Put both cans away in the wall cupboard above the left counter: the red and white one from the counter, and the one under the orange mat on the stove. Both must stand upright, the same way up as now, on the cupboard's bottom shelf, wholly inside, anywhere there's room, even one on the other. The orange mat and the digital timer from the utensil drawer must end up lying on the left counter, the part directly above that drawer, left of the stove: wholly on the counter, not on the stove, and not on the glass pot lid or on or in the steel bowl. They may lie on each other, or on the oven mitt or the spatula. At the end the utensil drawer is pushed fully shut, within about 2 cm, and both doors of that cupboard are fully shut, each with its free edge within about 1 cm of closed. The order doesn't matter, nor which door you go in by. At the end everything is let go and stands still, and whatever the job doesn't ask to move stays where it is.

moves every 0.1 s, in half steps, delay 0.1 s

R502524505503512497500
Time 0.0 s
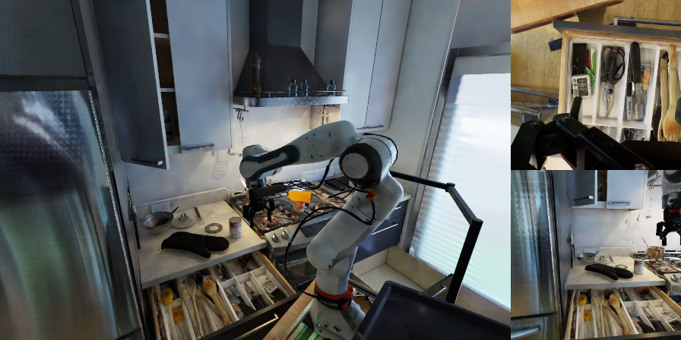C519 R507646483513597482415502447088e580546414

R506546511504524495500
R510588523508544490500
R515620532512560487500
R519644540515570484500
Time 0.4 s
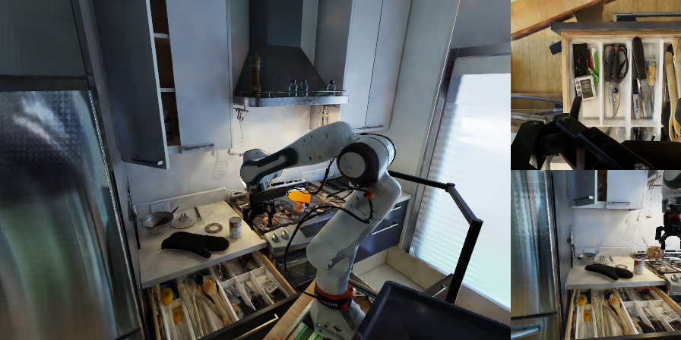C519 R508655485513598483407506462088e577546417

R522656541516576481500
R523658544517578479500
R523658544517580479500
R521658545516580481500
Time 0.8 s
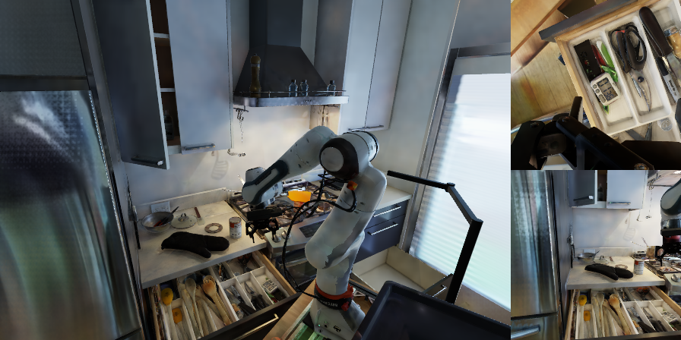C519 R511678491515598485401515501088e566545427

R518660546516580481500
R518660546516580481500
R516662545515582480500
R514664546515582480500
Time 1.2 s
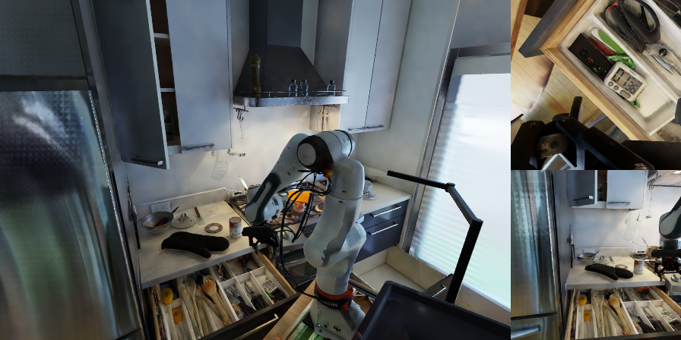C519 R515701496518597486412522542088e554549445

R512664550514582482500
R510668549513570484500
R510672545512556486500
R504650534508534490500
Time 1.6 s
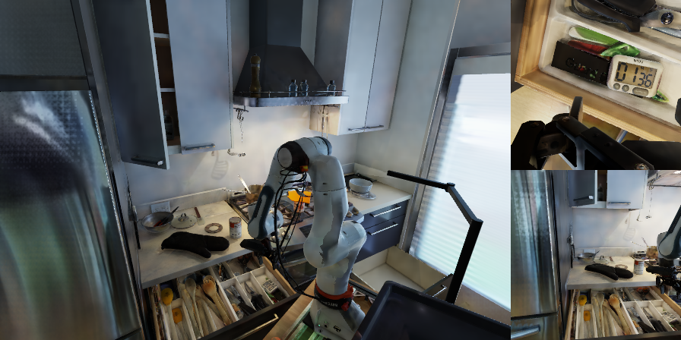C519 R517723501520597485435524572088e542559464

R497628523505518493500
R495582517504508495500
R495542517503504497500
R495514517
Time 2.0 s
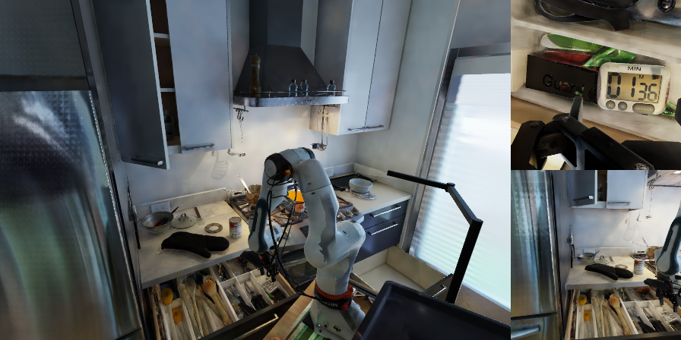C519 R518739502521596484441526577088e533570475

R497500518
R498496514
R502496512
R503498508
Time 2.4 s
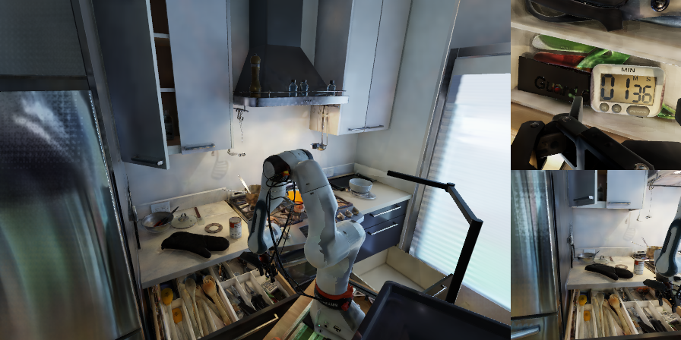C519 R517740503521597485442525577088e532572476

R503498503
hold
hold
hold
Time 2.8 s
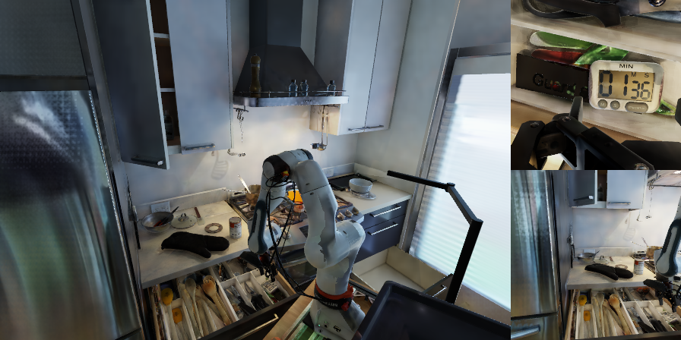C519 R517740504521597486442524578088e532572476

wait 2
R502518501499502497500
R506540500495502496500
R506550500495502496500
R506558500495502496500
R504558500
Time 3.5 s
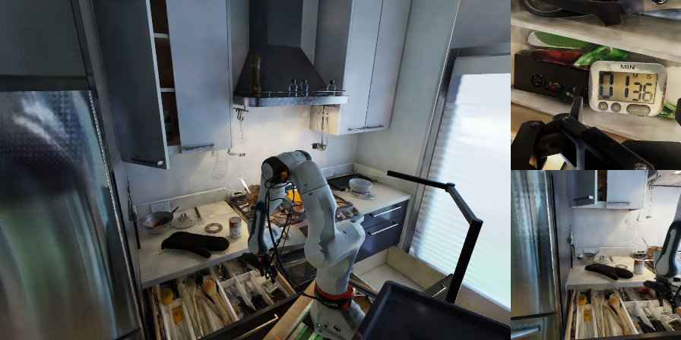C519 R518743504523596484443526578088e531575478

R502556501
R499546502
R497536501
R498526499
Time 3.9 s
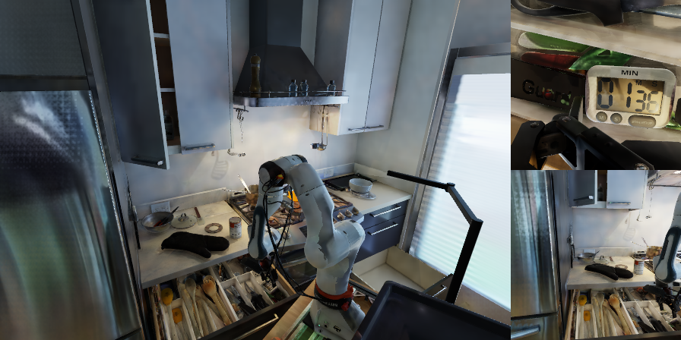C519 R519749503524596483443528578088e528579480

R501518498
R501514496503500503500
R502512494506500507500
R503514493510500508500
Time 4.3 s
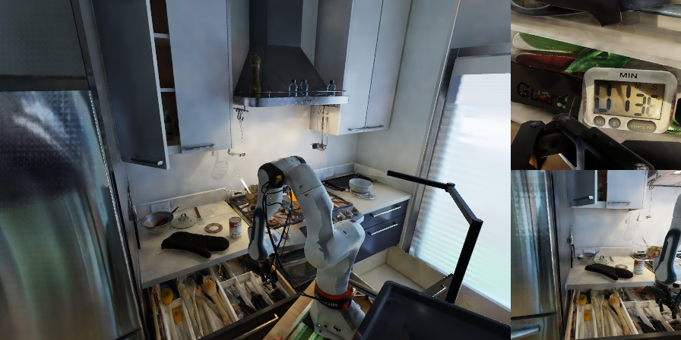C519 R519750504523596485443526578088e527581481

R506514490513498512500
R507514488514498512500
R507514488516498513500
R506512490513500510500
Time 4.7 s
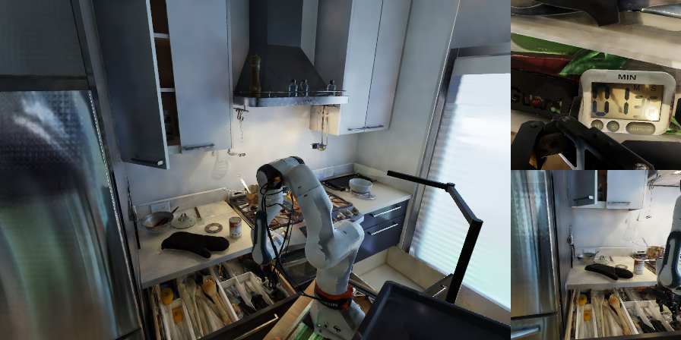C519 R519752504517598492441516579088e526582480

R506510490510500508500
R503508493507500505500
R504506495
R504504495
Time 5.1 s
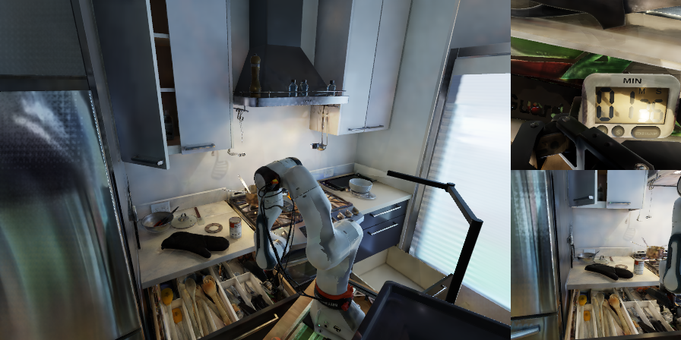C519 R519753503514599497440511579088e524583480

R504504495
R504504495
R503504497
R503502497
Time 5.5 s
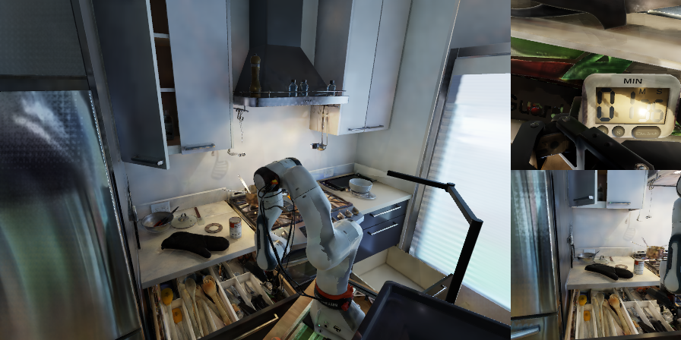C519 R520753503513599497440510579088e523583479

hold
hold
hold
hold
R500500500500500500460
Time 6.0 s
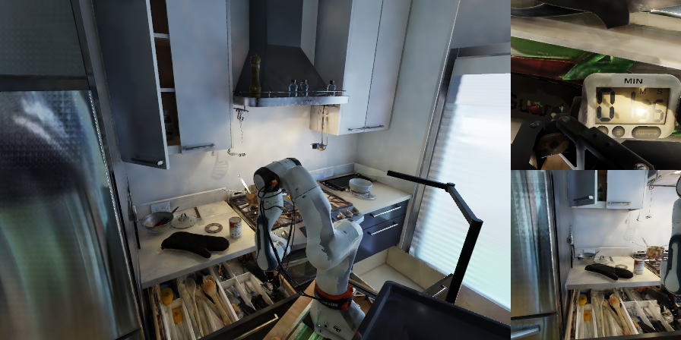C519 R520753503513599497440510580088e523583480

R500500500500500500460
R500500500500500500460
R500500500500500500460
R500500500500500500460
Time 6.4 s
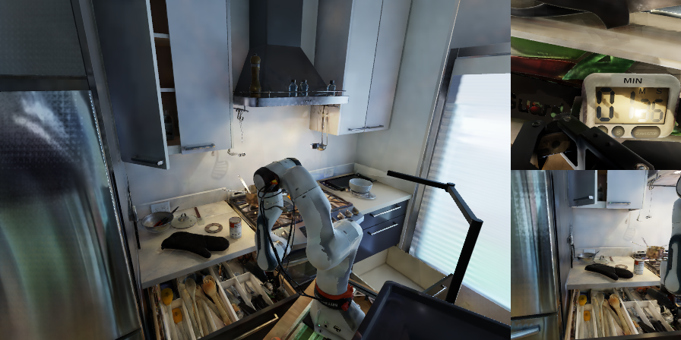C519 R520753503513599497440510580086e523583480

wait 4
R502478501
R504456501
R504414501
R504376501
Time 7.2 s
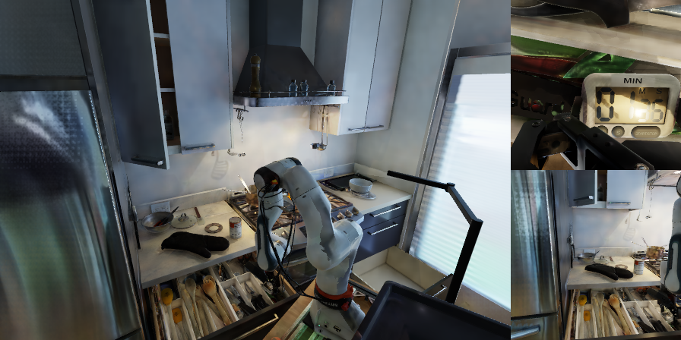C519 R520751503513599498441510580086e525580478

R469350492497496501490
R435336480497492503490
R388354463496488505490
R356378451496486505490
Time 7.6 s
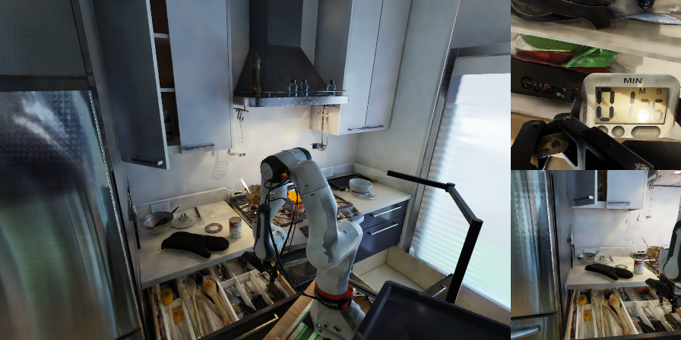C519 R512733503511599498439508579086e531568469

R337402443496488505490
R330418445496488505490
R327428454495490507490
R325430464495490507490
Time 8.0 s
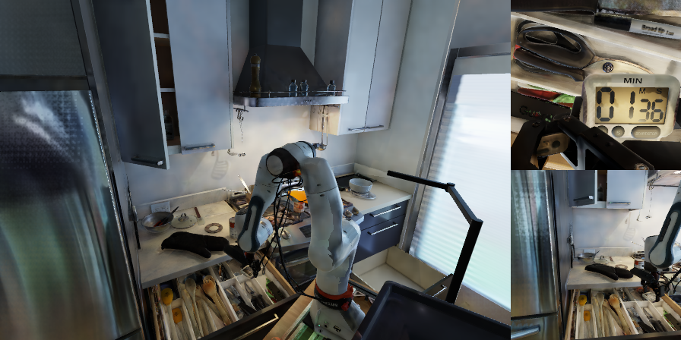C519 R487721495507600499432505573086e532560458

R322434476495492507490
R318438485495492507490
R313446498495492507490
R309458507493492506490
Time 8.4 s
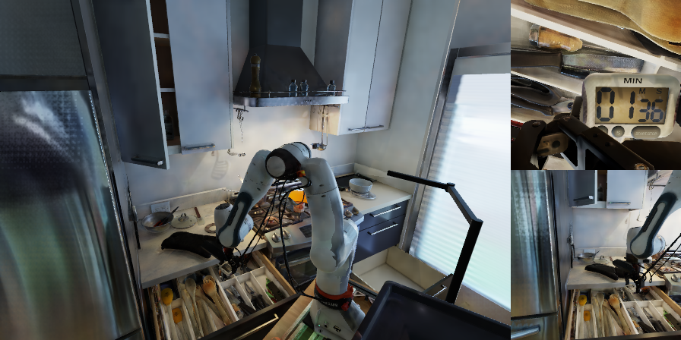C519 R460711492502600500427501569086e528561455

R306472521493492506490
R303482533493492506490
R301492545493492506490
R300496553495492507490
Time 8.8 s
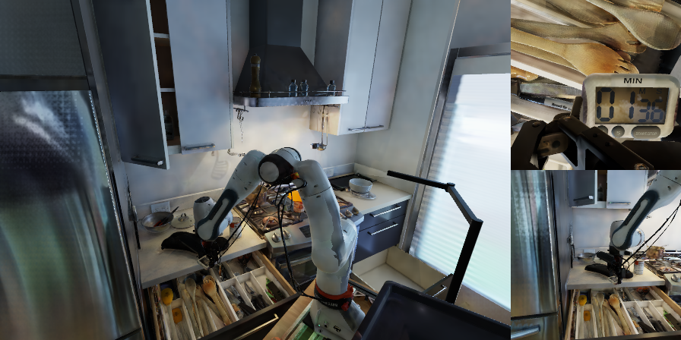C519 R434705495498600501424497565086e520568456

R300498558495490507490
R301498560495488507490
R323522554493488506490
R344546550494490504490
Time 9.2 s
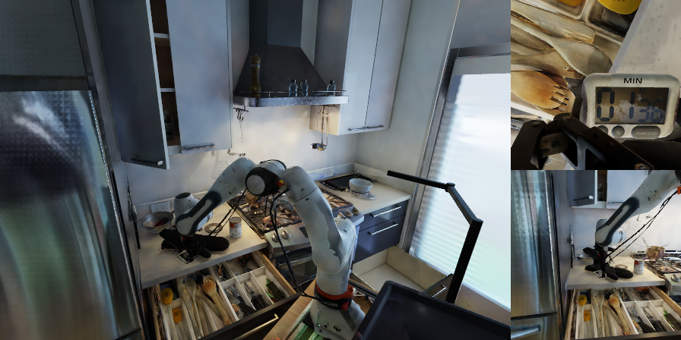C519 R408704503494600502423494563086e509583460

R386564536493492501490
R416572527493492501490
R446560517494494500490
R465544512496494500490
